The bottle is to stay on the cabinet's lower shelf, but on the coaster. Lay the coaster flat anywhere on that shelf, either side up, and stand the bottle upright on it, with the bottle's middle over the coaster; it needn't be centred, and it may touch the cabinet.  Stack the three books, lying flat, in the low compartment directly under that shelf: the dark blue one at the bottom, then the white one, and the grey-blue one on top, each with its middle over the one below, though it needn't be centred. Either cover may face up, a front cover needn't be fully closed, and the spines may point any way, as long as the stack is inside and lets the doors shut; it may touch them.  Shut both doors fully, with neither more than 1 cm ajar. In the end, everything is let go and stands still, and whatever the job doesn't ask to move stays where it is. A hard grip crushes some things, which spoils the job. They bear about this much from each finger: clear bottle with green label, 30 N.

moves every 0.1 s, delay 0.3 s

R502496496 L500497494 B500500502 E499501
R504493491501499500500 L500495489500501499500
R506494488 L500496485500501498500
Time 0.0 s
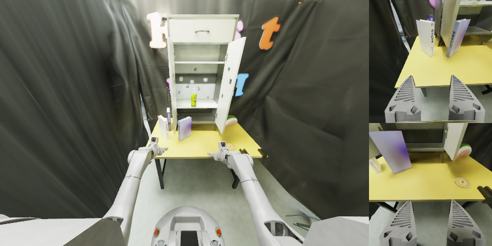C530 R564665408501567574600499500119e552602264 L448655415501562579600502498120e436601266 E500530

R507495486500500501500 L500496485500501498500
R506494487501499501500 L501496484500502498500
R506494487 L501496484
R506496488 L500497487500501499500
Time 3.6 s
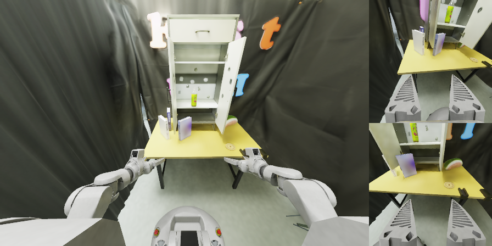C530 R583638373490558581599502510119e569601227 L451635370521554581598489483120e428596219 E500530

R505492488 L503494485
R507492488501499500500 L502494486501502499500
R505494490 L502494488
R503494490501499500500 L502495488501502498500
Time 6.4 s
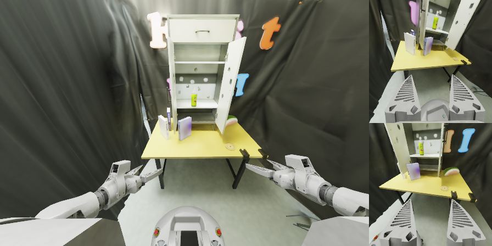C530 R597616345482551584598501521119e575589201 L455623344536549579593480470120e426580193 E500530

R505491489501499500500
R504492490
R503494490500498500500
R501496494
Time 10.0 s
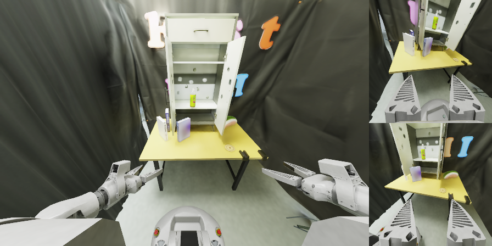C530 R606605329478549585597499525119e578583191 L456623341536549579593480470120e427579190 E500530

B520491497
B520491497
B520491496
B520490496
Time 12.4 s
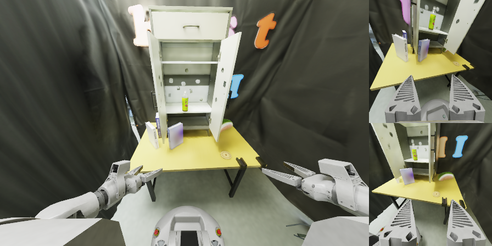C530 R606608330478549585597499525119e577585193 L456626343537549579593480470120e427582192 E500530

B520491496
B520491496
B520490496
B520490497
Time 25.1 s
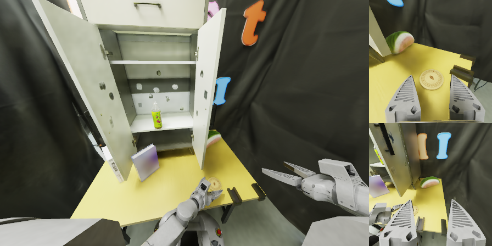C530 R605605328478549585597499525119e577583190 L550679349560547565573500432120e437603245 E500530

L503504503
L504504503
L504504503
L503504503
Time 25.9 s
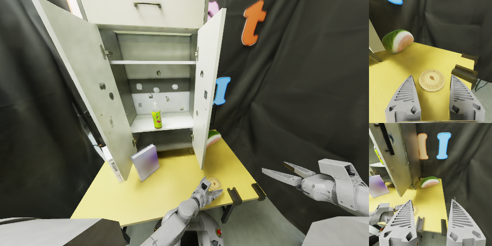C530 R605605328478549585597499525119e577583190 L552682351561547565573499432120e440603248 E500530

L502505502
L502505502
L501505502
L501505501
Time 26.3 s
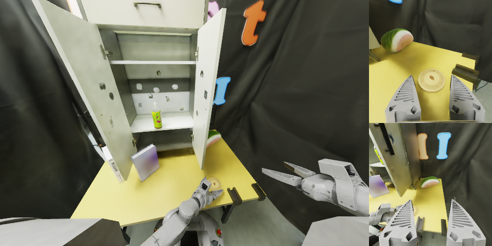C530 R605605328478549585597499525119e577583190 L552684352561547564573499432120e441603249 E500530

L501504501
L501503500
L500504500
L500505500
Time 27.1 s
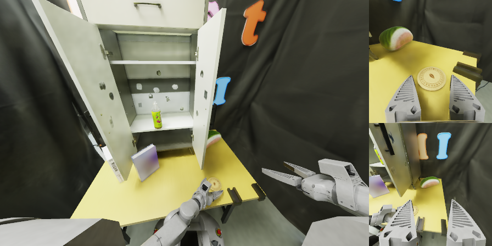C530 R605605328478549585597499525119e577583190 L553687353561546565573499432120e443603252 E500530

L500500500
hold
L499503499
L499503499500500500495
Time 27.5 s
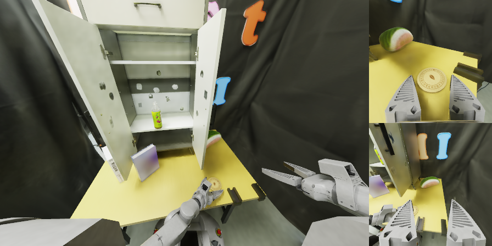C530 R605605328478549585597499525119e577583190 L554687354561545565573499432120e443603253 E500530

L499502499500500500495
L499501500500500500491
L499501500500500500491
L500501499500500500491
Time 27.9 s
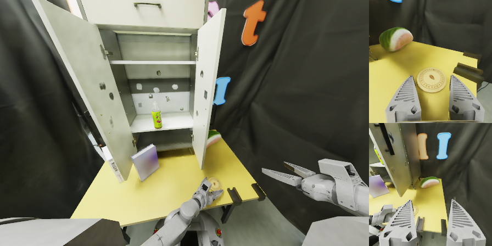C530 R605605328478549585597499525119e577583190 L554687353561545565573499432115e443603253 E500530

L500501499500500500491
L500501499500500501491
L500501499500500501491
L500501498500500500491
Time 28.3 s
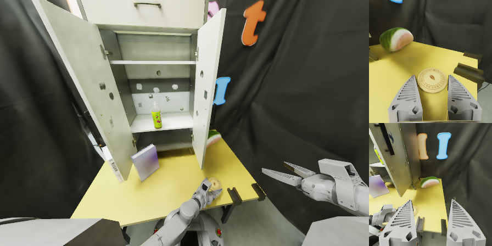C530 R605605328478549585597499525119e577583190 L553687354561545565573499432100e444603253 E500530

L500501498500500500491
L500501498500500500491
L500501499500500500495
L500501499500500500495
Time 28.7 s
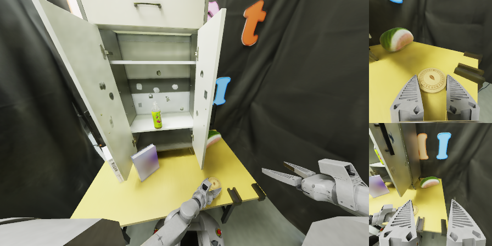C530 R605605328478549585597499525119e577583190 L553687354561545565573499432093e444603253 E500530

L500501499499500500495
L500501499499500500506
hold
hold
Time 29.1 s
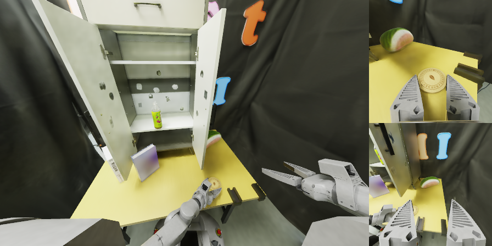C530 R605605328478549585597499525119e577583190 L553687354561545565573499432093e444603253 E500530

hold
L498492497499500501500
L496483495
L488472495499500503500
L481469495499499504500
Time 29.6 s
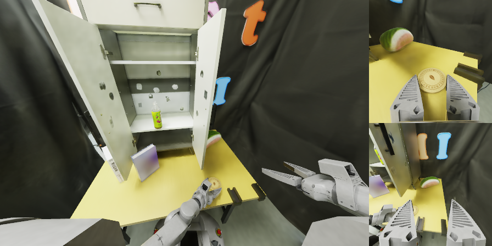C530 R605605328478549585597499525119e577583190 L553686353561546565573499432093e442603251 E500530

L471469497498496505500
L464473498497495506500
L462477501498494507500
L463482503499494507500
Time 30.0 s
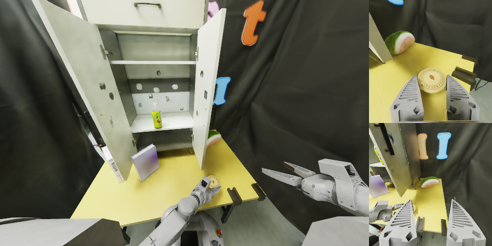C530 R605605328478549585597499525119e577583190 L547675351557550565575500434093e437603244 E500530

L472486503499495506500
L471486504500495506500
L467484506500494507500
L471486506500494507500
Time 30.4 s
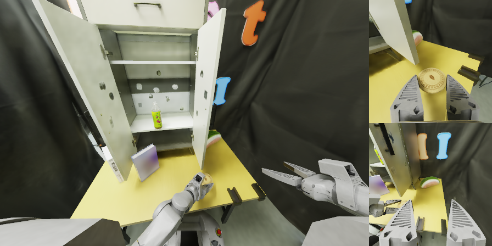C530 R605605328478549585597499525119e577583190 L533668352547557567579505439093e433602237 E500530

L472484508501495506500
L470480510502494507500
L472482510502495506500
L474478512503495505500
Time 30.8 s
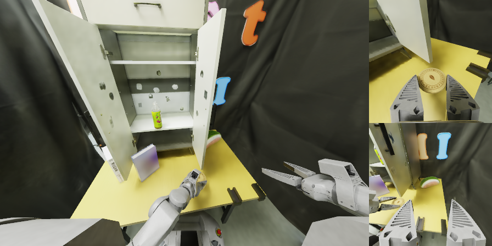C530 R605605328478549585597499525119e577583190 L523664353538561569582511444093e432602236 E500530

L467472517505493507500
L468466522506492506500
L475462525506493503500
L479459528507493501500
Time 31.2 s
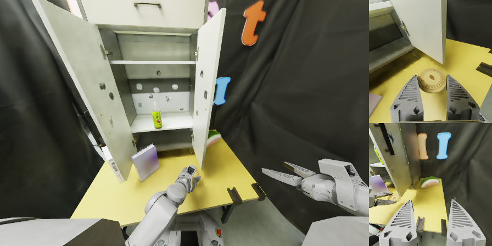C530 R605605328478549585597499525119e577583190 L512657357527563573585520451093e432602236 E500530

L480457530508493501500
L483457530508493499500
L484457531509493498500
L485457531509493497500
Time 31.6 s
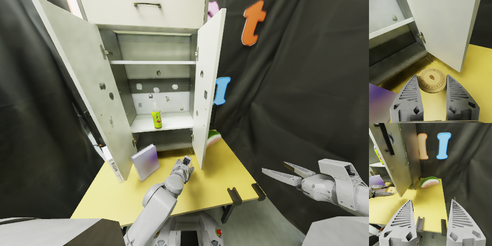C530 R605605328478549585597499525119e577583190 L502644365517558580588527461093e434602238 E500530

L487455531509494496500
L487454532509494495500
L488455532508493494500
L489455533508493493500
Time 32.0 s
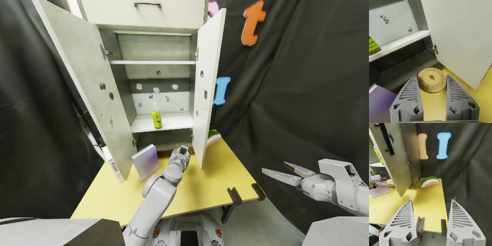C530 R605605328478549585597499525119e577583190 L496629376511550586592528472093e438603242 E500530

L489457533507493492500
L490460534506494491500
L490460535505494491500
L491463537503494491500
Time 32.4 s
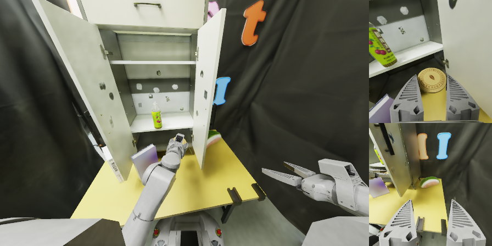C530 R605605328478549585597499525119e577583190 L491614388506541591596523483093e443604247 E500530

L491468539501494491500
L492475539499495492500
L494481535498496493500
L497485530498497494500
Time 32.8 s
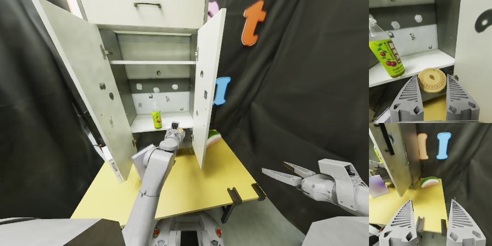C530 R605605328478549585597499525119e577583190 L485600403502537593599510494093e451602259 E500530

L500489518499499497500
L501493515498500498500
L499497516497500498500
L499495516497500498500e497491522
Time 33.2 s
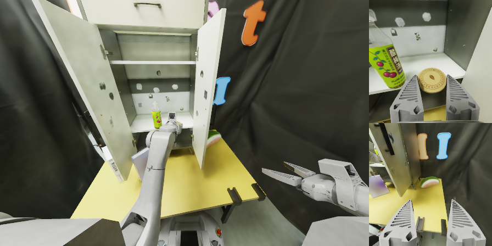C530 R605605328478549585597499525119e577583190 L483597414500540592600504498093e457599270 E500530

L500495513e495492519
L496495511499499500500
L496496509
L498495508499499499500
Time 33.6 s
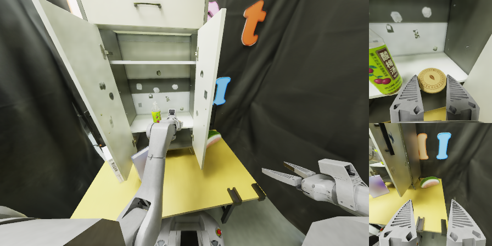C530 R605605328478549585597499525119e577583190 L483597419502544590600501498093e458596277 E500530

L498496507
L499496507499499499500e494495511
L499496507e492495511
L495495507
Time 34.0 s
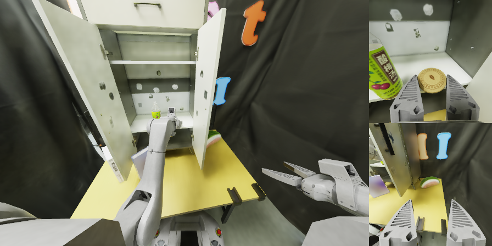C530 R605605328478549585597499525119e577583190 L482597422501546589600501499093e457594281 E500530

L496496504
L498496502
L498496502
L498496502
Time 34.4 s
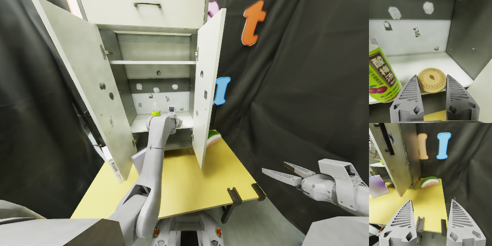C530 R605605328478549585597499525119e577583190 L482597423501548588600500499093e456593284 E500530

L498496502
L499496501
L499497501
L500498501
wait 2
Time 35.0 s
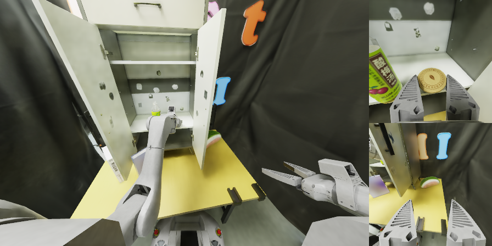C530 R605605328478549585597499525119e577583190 L482597424500547588600500500093e456593284 E500530

hold
L500504506
L500507512
L500509514
L501508513
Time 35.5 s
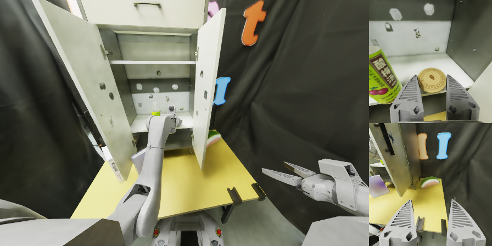C530 R605605328478549585597499525119e577583190 L481597424500547588600500500093e455592284 E500530

L501505508e491496507
L501504506e490497507
L498505507
L500505506
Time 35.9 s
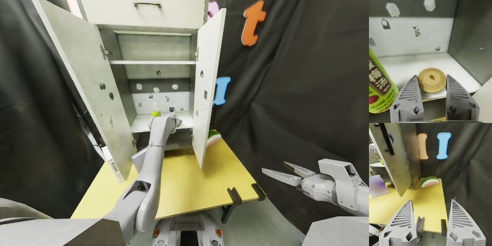C530 R605605328478549585597499525119e577583190 L481600429500547588600499500093e454591286 E500530

L502504504
L502504503
L502504502
L503505502e491498504
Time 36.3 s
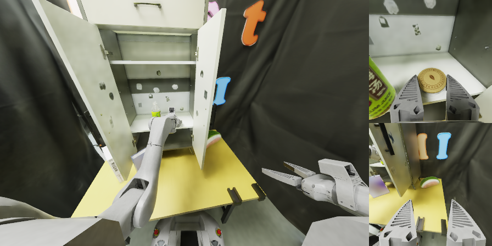C530 R605605328478549585597499525119e577583190 L481602432500547588600500500093e452591288 E500530

L503505502e490498504
L497504502
L500502501500500501521
L502501500499500501521
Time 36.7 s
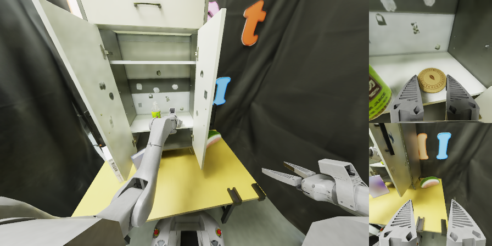C530 R605605328478549585597499525119e577583190 L482603433501547588600499500093e450590288 E500530

L502500499499500501513
L502501499
L501501499
hold
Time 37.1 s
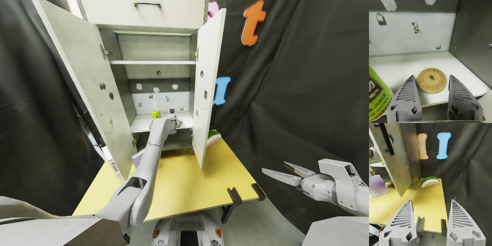C530 R605605328478549585597499525119e577583190 L481604433500547588600500500112e449590289 E500530

hold
hold
hold
hold
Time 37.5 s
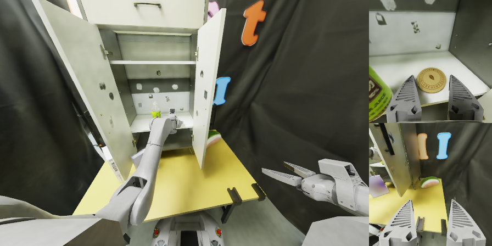C530 R605605328478549585597499525119e577583190 L481604433500548588600500500113e449590289 E500530

hold
L500494493
L500488487501500499500
L500484482
L501485479501500499500
L504483474503499496500
L508484469505499493500e501515473
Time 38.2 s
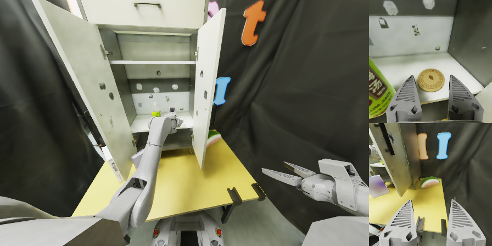C530 R605605328478549585597499525119e577583190 L481599429500547588600500500113e450591286 E500530

L507491476503499495500e497511479
L499493475504498494500
L498490469506498491500
L499494472504499492500
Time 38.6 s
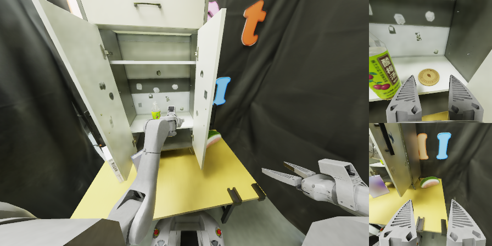C530 R605605328478549585597499525119e577583190 L483593419501542591600494501113e451596278 E500530

L493497473504499493500
L485495470505499492500e481512458
L485499475504500493500e480509464
L479500477505499496493
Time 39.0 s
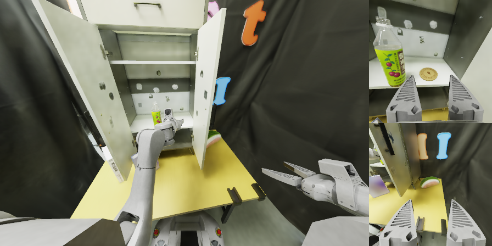C530 R605605328478549585597499525119e577583190 L482589410503536593599485502113e450600268 E500530

L477498476506500496493
L479500479505500497500
L478501480505500501496
L473500480507499503495
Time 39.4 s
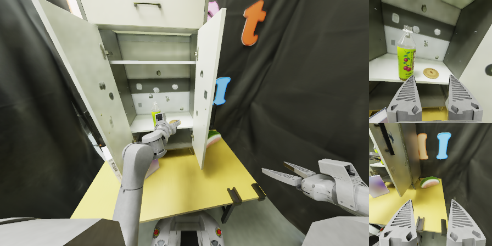C530 R605605328478549585597499525119e577583190 L475587400505529596597477501108e443603254 E500530

L475501484506499503500
L476502488506498506500
L476500491506497509500
L479501493505498509500
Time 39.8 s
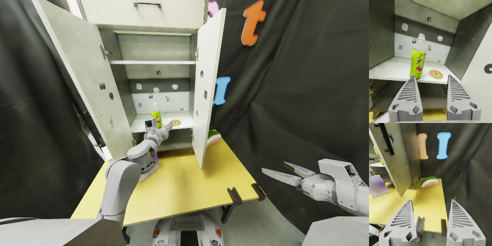C530 R605605328478549585597499525119e577583190 L465586393505519598597478500101e433602238 E500530

L488502495503499506500
L490502501502499505500
L491501505502498505500
L492499507502498505500
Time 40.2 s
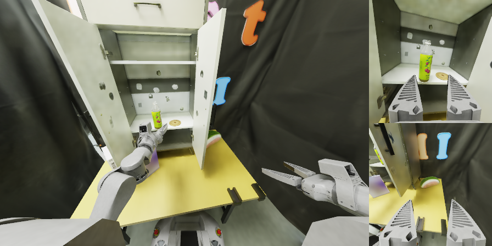C530 R605605328478549585597499525119e577583190 L458585390500513599599487502101e427600231 E500530

L493498506502499504500
L494498505502499503500
L494498504501499503500
L495497504501499503500
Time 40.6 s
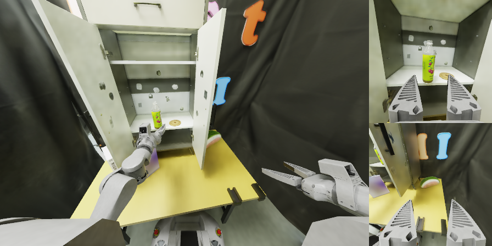C530 R605605328478549585597499525119e577583190 L454586392497510599600495504101e424599232 E500530

L495498504501499503500
L495499504501499503500
L496498502
L498498501
